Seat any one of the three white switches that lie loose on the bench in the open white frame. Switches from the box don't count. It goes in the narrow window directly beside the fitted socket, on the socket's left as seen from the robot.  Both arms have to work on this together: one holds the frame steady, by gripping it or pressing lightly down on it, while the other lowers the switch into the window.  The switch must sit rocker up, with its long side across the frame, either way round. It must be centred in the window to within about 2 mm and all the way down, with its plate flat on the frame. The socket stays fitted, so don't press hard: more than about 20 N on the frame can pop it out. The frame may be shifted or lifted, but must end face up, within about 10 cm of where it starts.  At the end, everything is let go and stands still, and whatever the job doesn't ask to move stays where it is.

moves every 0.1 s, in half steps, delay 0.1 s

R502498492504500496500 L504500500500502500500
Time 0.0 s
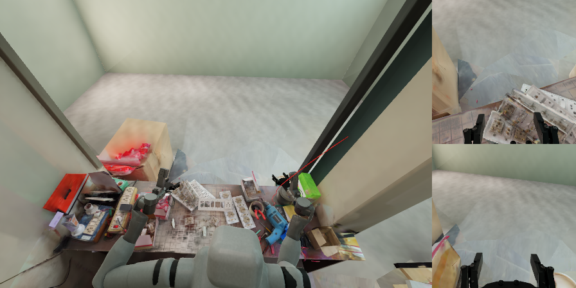C547 R610742410481528594598499520070e596765283 L438740393523556580595502470070e393728270

R503496484506500492500 L506500498502504498500
R506494464513500485500 L512502495502508498500
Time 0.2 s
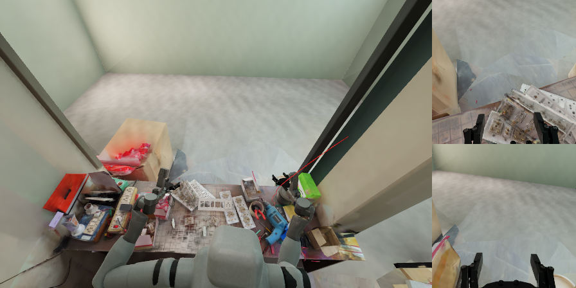C547 R610742409481526595598497521070e596766282 L439740393524555580595502469070e393728270

R510490448519500479500 L516504493502510496500e491476484
R513494427523502471500 L522502491504514496495e491476482
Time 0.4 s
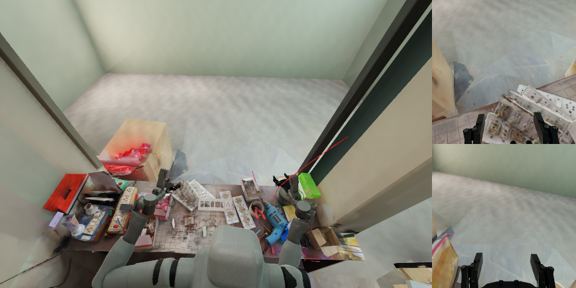C547 R611740406482523596597491521070e595767279 L440740393527555579594502467070e393728269

R512490413528502465500 L526506489504516496495
R514492403530502461500 L531508487504520494493
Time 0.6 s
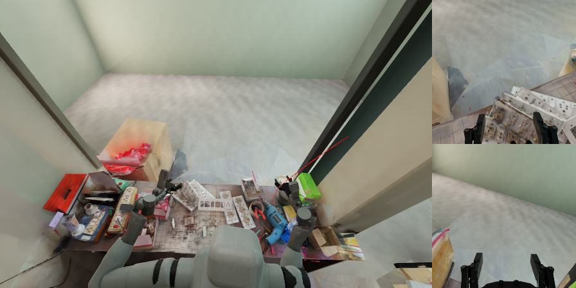C547 R612738400484515598596479519070e594768271 L443740392532553579593500462069e392725267

R515492399532502459500 L537508484506522492495
R511496399530498463500 L541508484508524490492
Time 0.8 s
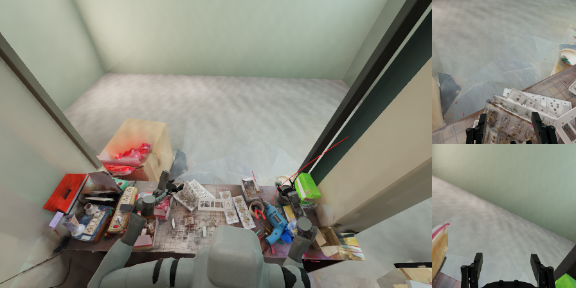C547 R613735388485502599590459514070e591769257 L447741390541550576588499453064e392725266

R507500400526496465500 L545508482508528490495
R494508402521488473500 L545510482506528490493
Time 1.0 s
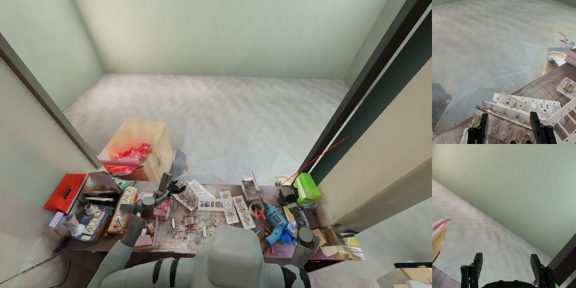C547 R613733378483492598583445510070e588767247 L452741388550545574583497445059e392726264

R480514403515480479500 L545512482506528492495
R462528406503472486500e516460417 L547512482506530492492
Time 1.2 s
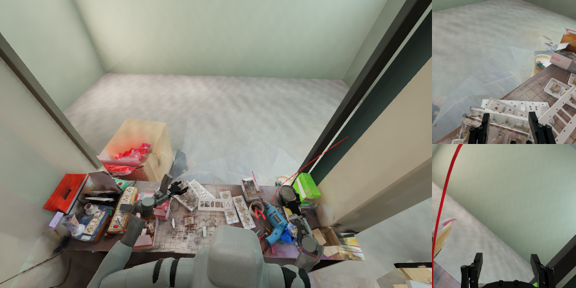C547 R611732368476485596577437510070e586765239 L458741387560541569577496436055e392725264

R448536408496464490500e528454421 L547512482506530490494
R430542415490456492500 L545512482508528492492
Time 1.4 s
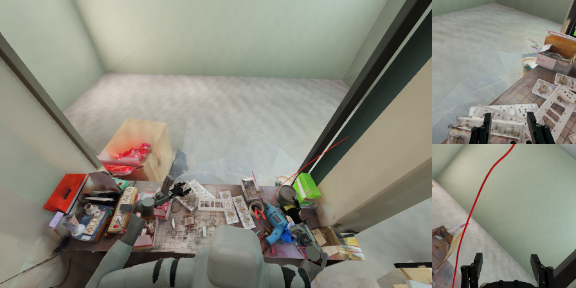C547 R606734358464485592573433517070e588761231 L463741384569537563569495428050e392723265

R424542421486454497500 L545512482508528494495
R411538436482454499500 L543514482506528496494
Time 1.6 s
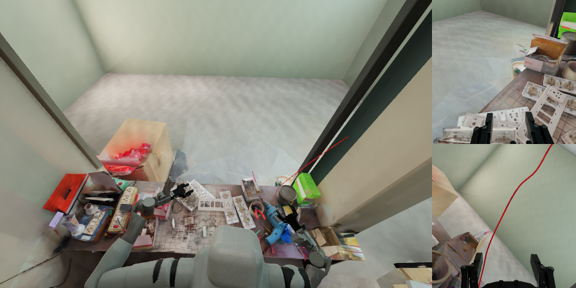C547 R598738350449488585567433531070e592757225 L468742382576533556561496421046e391722267

R402536450478454501500 L539518484504526500500
R386526469476454503500 L537522484502524506495
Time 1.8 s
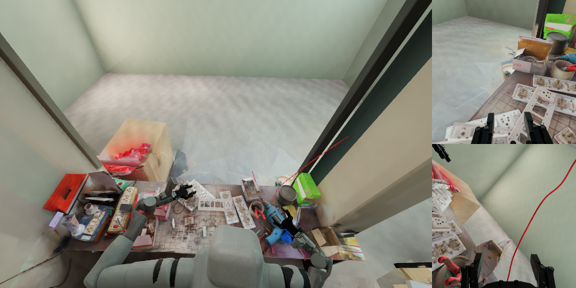C547 R589742344436494577561435546070e597753222 L472743380582530549552497415042e390720270

R381522481472454505500e585466512 L535524484504524508500
R373516488472452505500e596468534 L531524487505524512500
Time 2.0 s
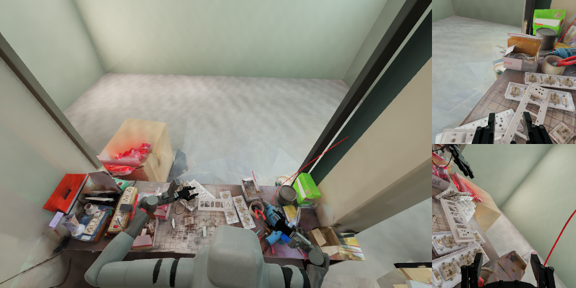C547 R578744341425499566554441561070e603750222 L476746378585532542545499411039e390719274

R371520490470452503500 L528526489503520516500
R371514492472452505500 L526528489503518520500
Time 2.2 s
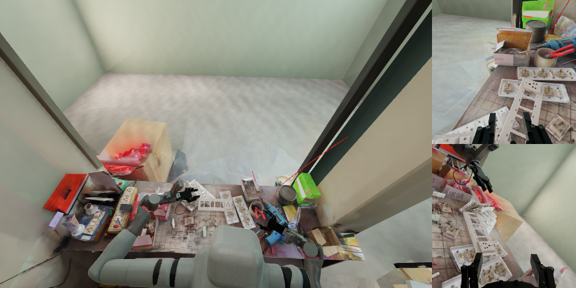C547 R565746340415504553544450575070e612747226 L479749377586536535537502407038e391721277

R374510494474452507500 L523534487501518522500
R378520496472458501500e561502609 L521536487501518524500
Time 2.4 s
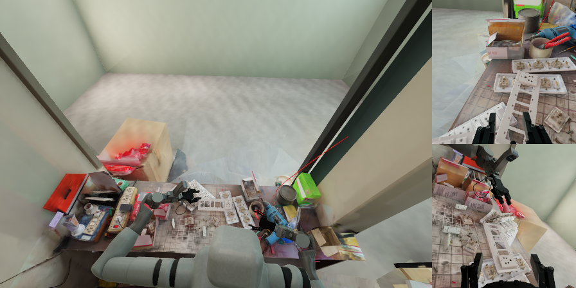C547 R552748339407506537532460586070e619748235 L481753375585543530530505405038e392723280

R382526495474464495500e543504612 L522536489501518526500
R387540489475470483500 L521536487501518526500
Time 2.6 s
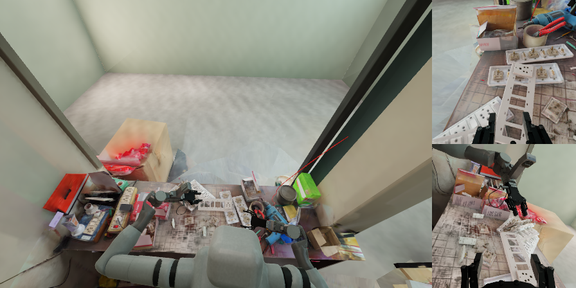C547 R540750339403509523519470593070e624749245 L483757374582551524524508403038e393725283

R393548491479476477500 L521536487501518526500
R399556489483482469500 L521534487501516524500
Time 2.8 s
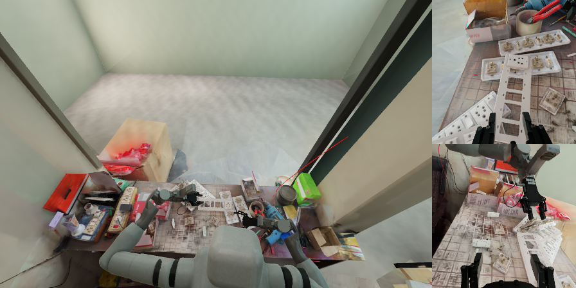C547 R529756338402518512508478597070e625750255 L485762372578559519517510402038e394726286

R401564488482488463500 L522530489501516522500
R403562484484490461500 L520526489501514520500
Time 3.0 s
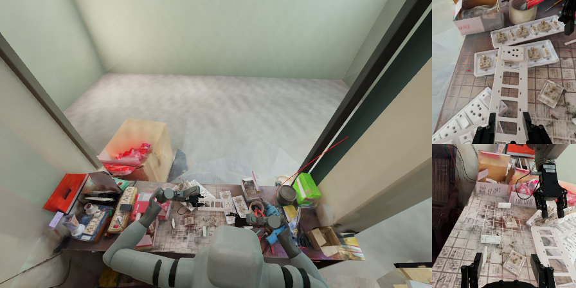C547 R519764337405532506501485599070e623753264 L486765371573566515510512401038e396727290

R405560484486492463500 L518522491501512516500
R421548488491492468500 L514518491501510512500
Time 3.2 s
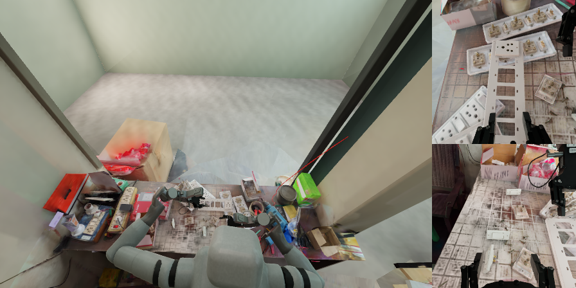C547 R510772335411546501497492600070e619756272 L488768370569571512505512401038e397728293

R435540489491494474500 L512514491500508510500e503490520
R456528494493496482500 L508510496500506508500e499486516
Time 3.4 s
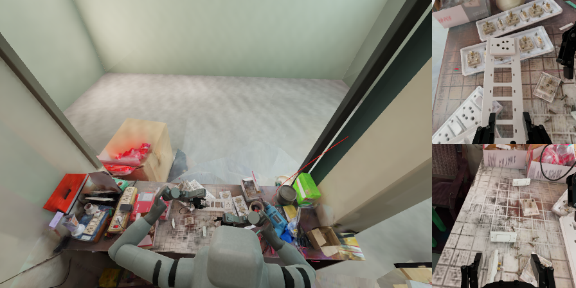C547 R503777334417556497495497600070e614758279 L489770370566574510501513401038e398728295

R468518495496496490500e482498541 L504508496500504506500
R486508501e495494524 L502504498
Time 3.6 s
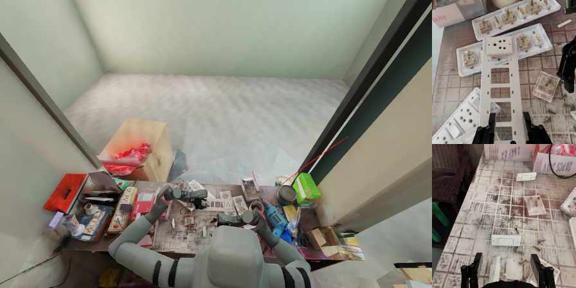C547 R499779333420560495493500600070e611759284 L490771369565576509499513401038e398727297

R496502500
hold
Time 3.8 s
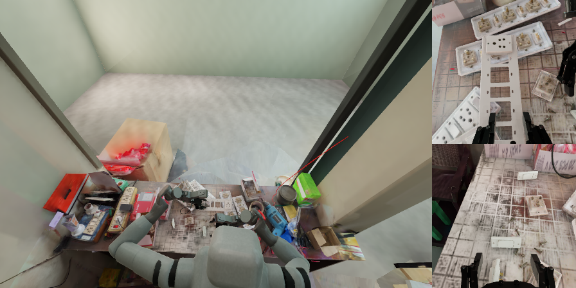C547 R498780333421561494493500600070e610758286 L490771369564576509499513401038e398727297

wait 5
R494506500
R488512499
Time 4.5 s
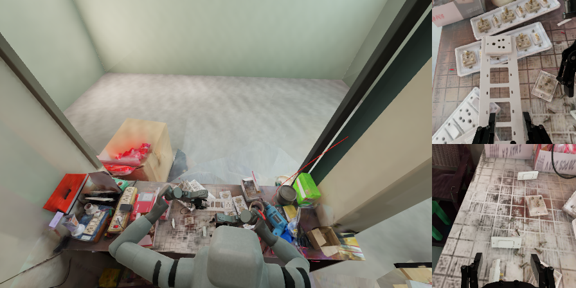C547 R498780333421561494493500600070e610758286 L490771369564576509499513401038e398727297

R478522497500502498500
R472530497
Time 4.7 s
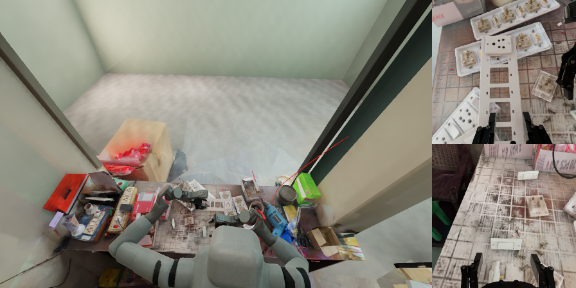C547 R496782333421561495493500600070e609759286 L490771369564576509499513401038e398727297

R470532493500502500500
R474530495
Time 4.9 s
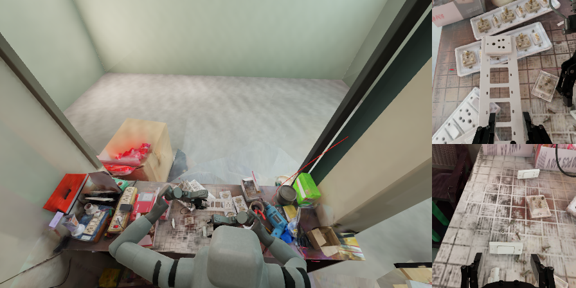C547 R493785333422562495494500600070e607760286 L490771369564576509499513401038e398727297

R480524495
R486518497
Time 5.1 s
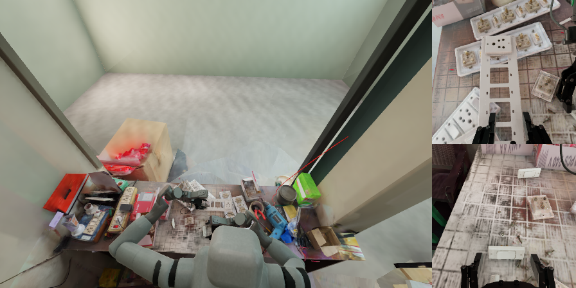C547 R491787333421562496494500600070e605761286 L490771369564576509499513401038e398727297

R492512498
R496508498
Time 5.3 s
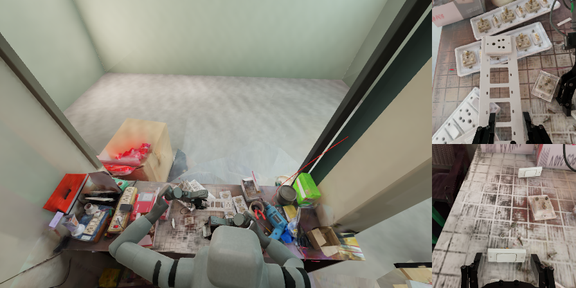C547 R490789333421562496494500600070e604761286 L490771369564576509499513401038e398727297

R498504500
hold
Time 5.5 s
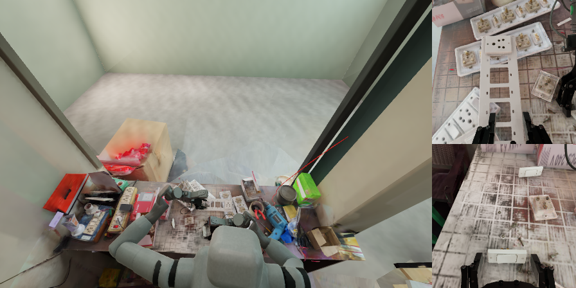C547 R489789333421562495494500600070e604762286 L490771369564576509499513401038e398727297

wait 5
R500502500
R500502500500502500500
R500502500500502500495
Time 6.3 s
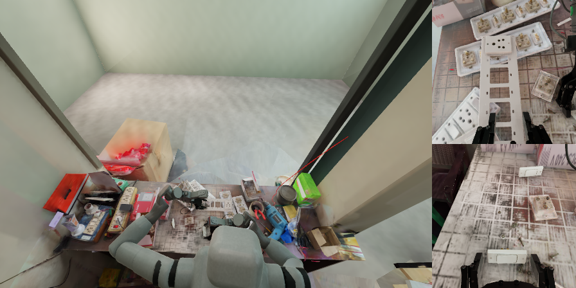C547 R489790333421562496495500600070e604762286 L490771369564576509499513401038e398727297

R500500498500500500495
R500498500500500500492
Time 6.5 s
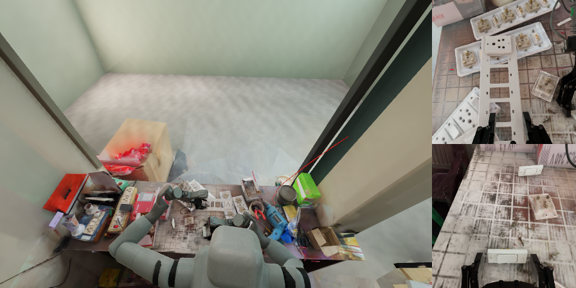C547 R489790332421562496495500600068e604762285 L490771369564576509499513401038e398727297

R500500500500500500492 Le494484502
R500500502500502500492 Le494482502
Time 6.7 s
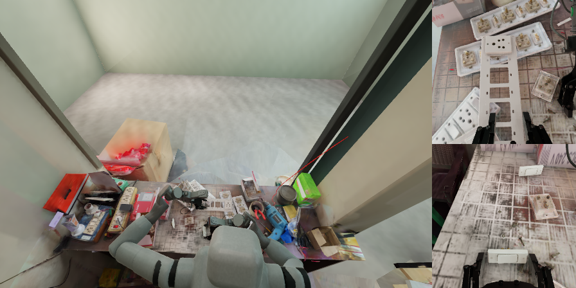C547 R489790332421562496495500600063e604762285 L490771369564576509499513401038e398727297

R500500502500502500492 L496500502
R502494500500500500492
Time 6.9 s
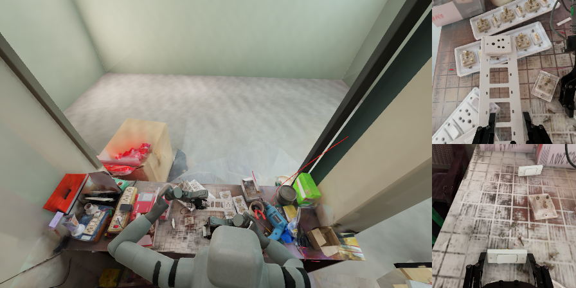C547 R489790332421562496495500600058e604762285 L490771369564576509498513401038e398725297

R504486500500500500492
R510474504504498498495
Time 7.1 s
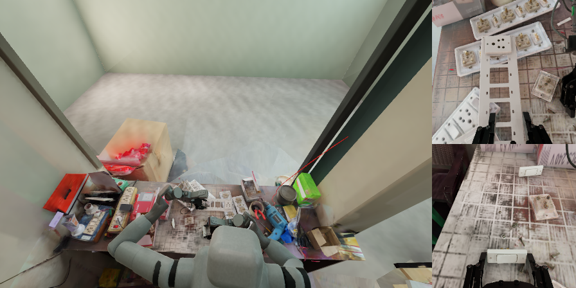C547 R489789332421562496495500600057e604762285 L490771369564576509498513401038e398725297

R516466505506496496495
R528460509516486489506
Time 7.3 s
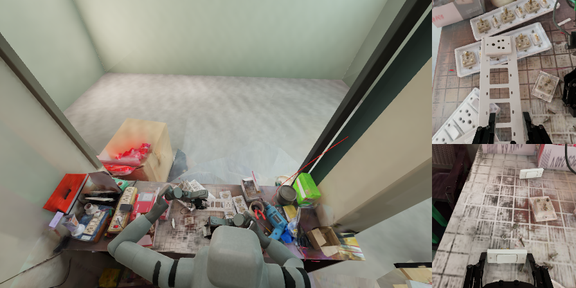C547 R490786332422563496494499600057e605761287 L490771369564576509498513401038e397725297

R539460512525476483500
R547466516537464476500 L500502500e496486502
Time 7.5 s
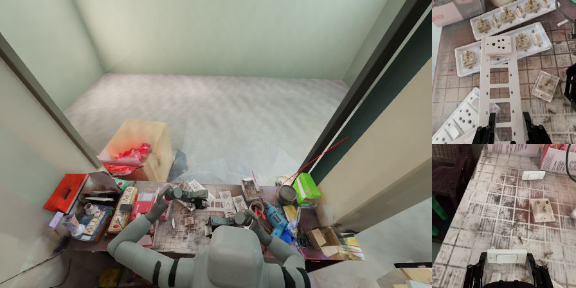C547 R493783332425566494487494599057e607758291 L490771369564576509498513401038e397725297

R551472518547454470500 L500504500e496486502
R557474519551452466500e540406590 L502514496
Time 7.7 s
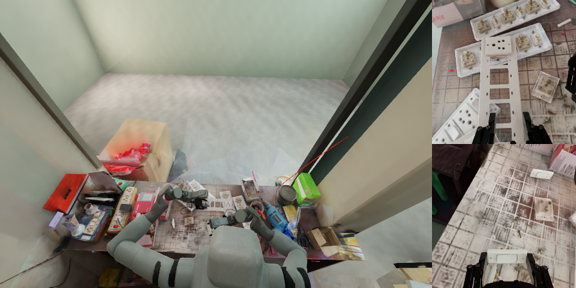C547 R498780333432573493472482594057e610752298 L490771369564576509499513401038e397724298

R557472521551450466500e538396584 L510524492
R555476524551448468500 L515534485498500502500
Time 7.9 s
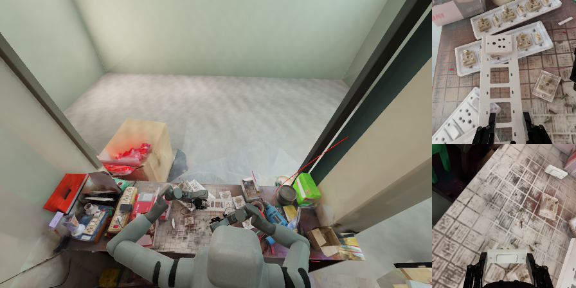C547 R503777334443582496453471583057e613744306 L490773369564576510499513401038e397724298

R547478524549446472500 L519538481
R535484520543442478500 L515532487
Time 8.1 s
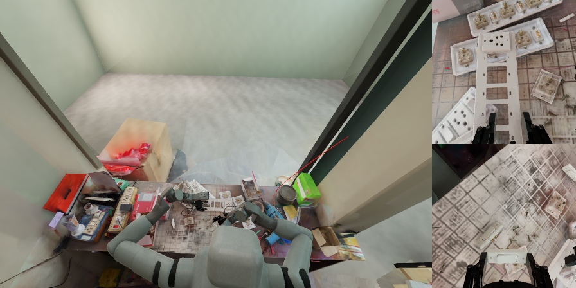C547 R507776336450587499438465571057e615737312 L491775368563577510499513401038e397725297

R525490521539438484500e514422535 L510528492
R515496523536436488500e513422531 L506524498
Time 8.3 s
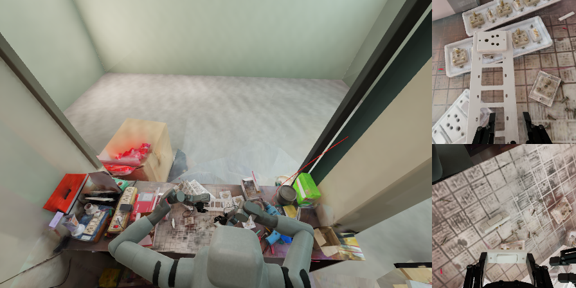C547 R511774337458590504419460543057e616729316 L492779367563577509499513401038e398726297

R515498529534434488500 L504522498
R509500528532432491500 L504516498
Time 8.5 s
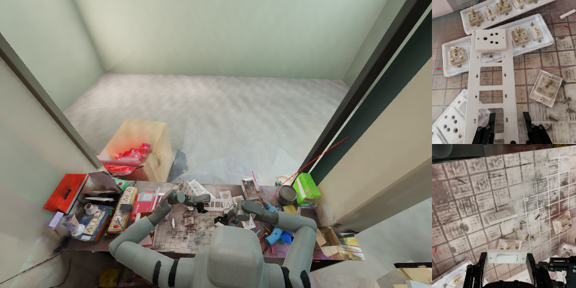C547 R512773339460592505410460516057e617723319 L493781367563577509499513401038e398727297

R505500524530432491500 L502512500
R503500524528432491500e491444524 L502506500498500500495
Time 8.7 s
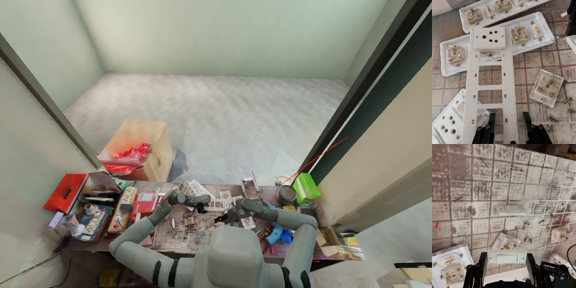C547 R513773341462592505408463488057e617719321 L493782367563577509499512401038e398727297

R503498524528432493500e491444522 L502504498498500500495
R509498528532432491500 L504502498500500500492
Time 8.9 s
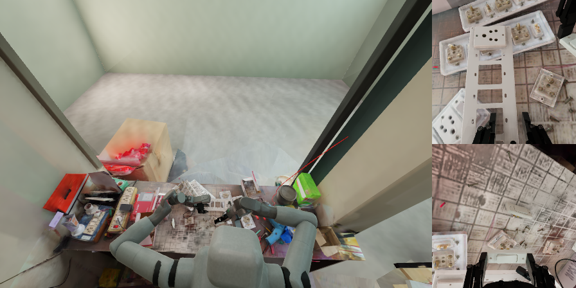C547 R513774342462592504412465467057e616716322 L493783367563577509499512401037e398727298

R505500524530432491500 L502500500500500500492
R503500522528434491500 L502500498500500500492
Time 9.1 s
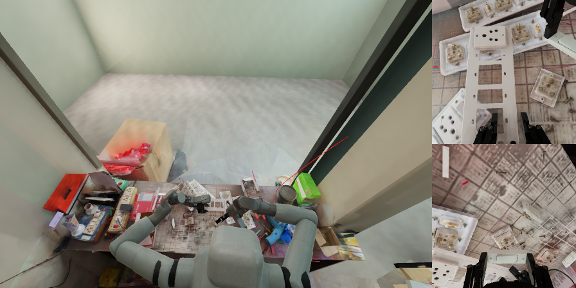C547 R514773345465593506427477436057e615712324 L493783367563577509499512401030e398727298

R501500524526434493500 L504500498500500500492
R501502532520442491500e483424523 L504500498500500500492
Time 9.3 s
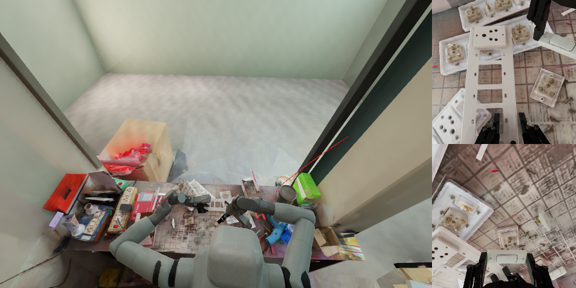C547 R514773348465594508444486418057e613712325 L493783367563577509499512401025e398727298

R514504549521444483500e473392527 L502500500500500500492
R523506573521446475500e455384530 L502498500500500500494
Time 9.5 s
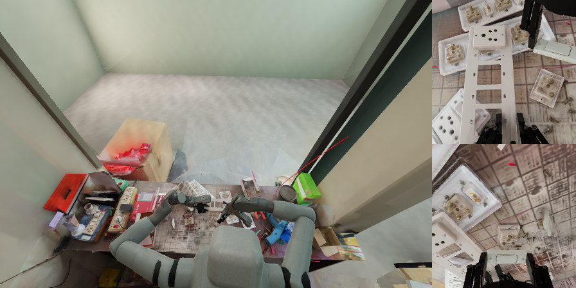C547 R513774350465594507458491410057e611707327 L493783367563577509499512401021e398727298

R528508587521450471500e437374529 L502498500500500500495
R530510595519456469500e425376523 L502500500500500500495
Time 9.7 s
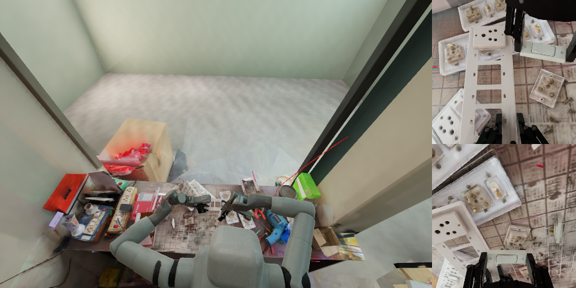C547 R514775355469595507473498404057e608698329 L493783367563577509499512401020e398727298

R532508597519462471500e421394516 L500500500500500500506
R523504577513478479500
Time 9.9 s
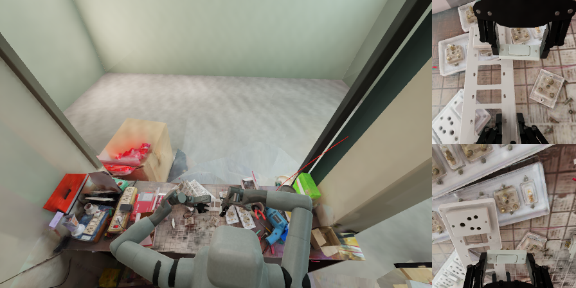C547 R516776363477597508489506401057e601687332 L493783367563577509499512401020e399727298

R514508549507488488500
R505508528504494494500
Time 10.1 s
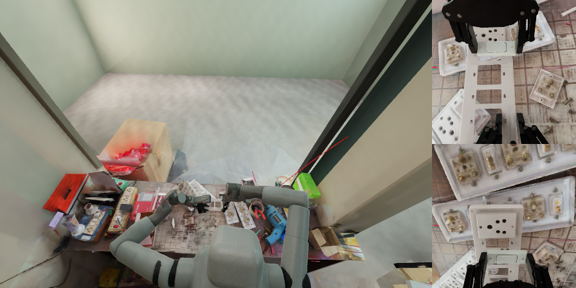C547 R518777370482598511496510401057e595682333 L493783367563577508499512401020e399727298

R505506514
R502502506
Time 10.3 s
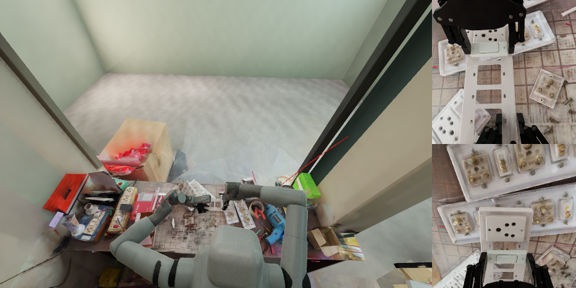C547 R518778372484598511498511401057e593681333 L493783367563577508499512401020e399727298

R502502504e494490498
Re494490498
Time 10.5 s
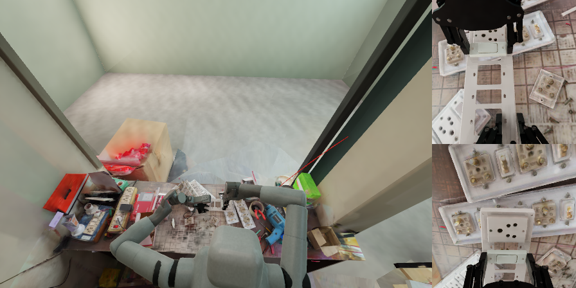C547 R518778372484598511498511401057e593681333 L493783367563577509499512401020e399727298

R502498504
hold
